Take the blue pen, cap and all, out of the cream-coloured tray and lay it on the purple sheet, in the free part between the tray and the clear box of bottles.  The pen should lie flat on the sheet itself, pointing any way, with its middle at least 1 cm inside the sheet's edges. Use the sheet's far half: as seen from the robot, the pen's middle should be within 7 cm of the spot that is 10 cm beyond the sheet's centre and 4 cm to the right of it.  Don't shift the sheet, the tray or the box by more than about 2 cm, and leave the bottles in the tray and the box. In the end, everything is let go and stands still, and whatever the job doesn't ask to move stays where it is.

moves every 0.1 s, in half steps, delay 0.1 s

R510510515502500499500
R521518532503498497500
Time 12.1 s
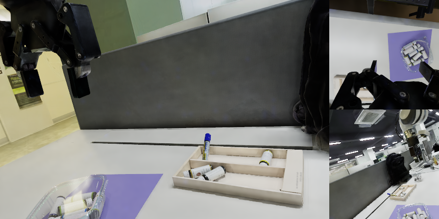C513 R462510325489599504411489544083e396405236

R543538566506496495500
R561554594508494494500
R580570623511492494491
R592580639511490494491
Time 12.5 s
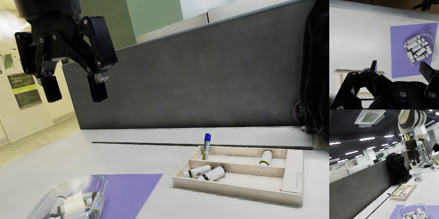C513 R467516334494599509410491542081e402403245

R602588647511490494484
R607590650511488491490
R610592651511488491484
R611592652510488490491
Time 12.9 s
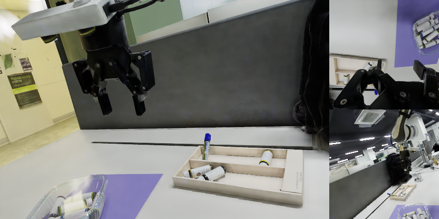C513 R480528354497599515408492538062e414403267

R611590652511490488483
R612590654511490488490
R609592656513488487483
R608592657514488489491
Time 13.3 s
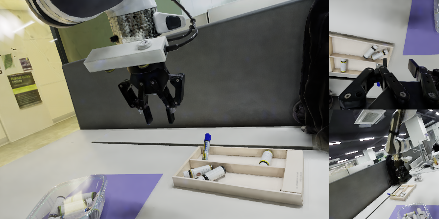C513 R493540373502598520406495533044e425411290

R607594653514488489490
R608594649514490489500
R601584634515490490500
R591576622514492491500
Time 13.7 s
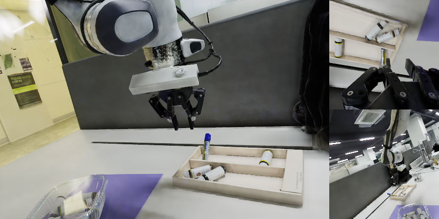C513 R506553392506597525404498529033e434424306

R573558596512494493500
R558540577511494494500
R539522554509496495500
R525506537507496499500
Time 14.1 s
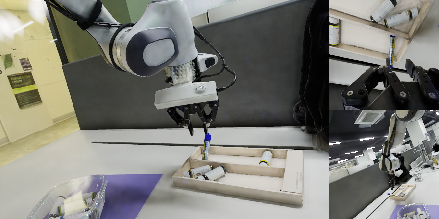C513 R513561403508596528404500526033e440435314

R517498525507498499500
R514494517
R510494512
R509496511
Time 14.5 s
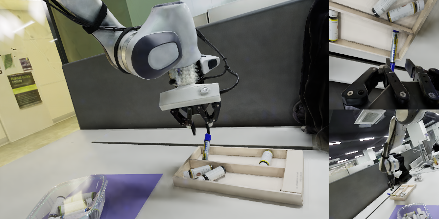C513 R515561405508595530404500526033e442437315

R508498509
R505500506
R503500503
hold
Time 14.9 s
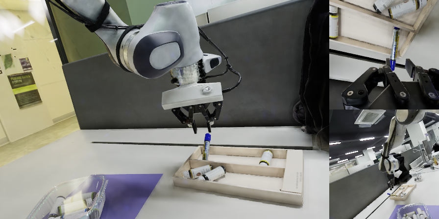C513 R516561406508595531403499526033e443438315

hold
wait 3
R501530502499504498500
R501554504499506498500
R502570509500510500500
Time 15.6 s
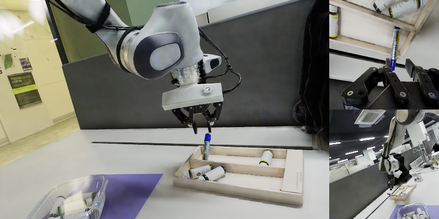C513 R516563406508595531403500526033e443439316

R503572510498510501500
R504550512500508500500
R506538511500508500500
R504528512500506500500
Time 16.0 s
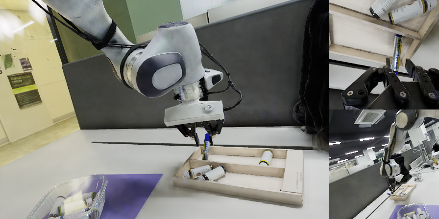C513 R516572406509595531404500528033e445444318

R503524510
R502522509
R501522507
R502522506501506502500
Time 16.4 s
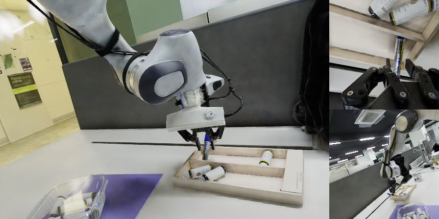C513 R516576407509595530404500528033e446447320

R502522506
R502520506
R502514506
R502508506
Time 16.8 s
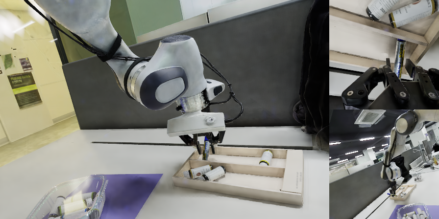C513 R516579407509595531404500529033e446449320

R501502504
R501500504
hold
hold
hold
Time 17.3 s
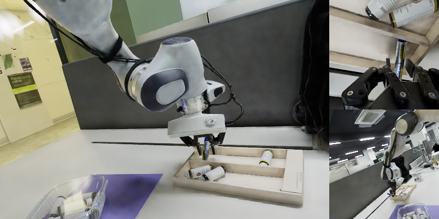C513 R516579407509595531404500529033e446450320

hold
hold
R500500500500500500467
R502500499499500498467
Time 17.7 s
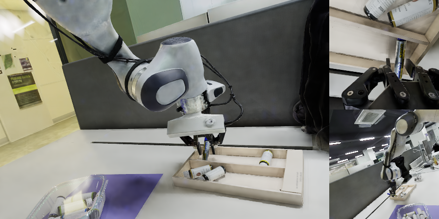C513 R516579408509595531405499530030e447450321

R502500499499500498471
R502500499499500498480
R502500499499500498484
R502500499499498498484
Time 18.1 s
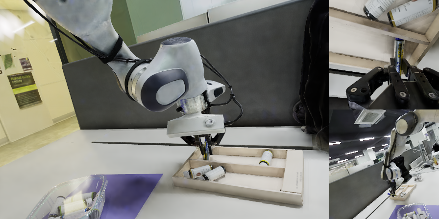C513 R516579408509595531405499531017e447450321

R500500497499498498484
hold
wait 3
R499480498
R498460501
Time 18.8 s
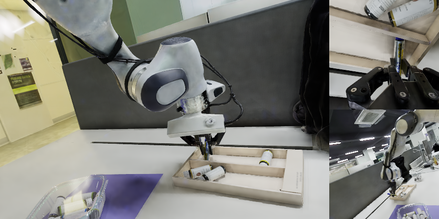C513 R516579408510595531405500530017e446450320

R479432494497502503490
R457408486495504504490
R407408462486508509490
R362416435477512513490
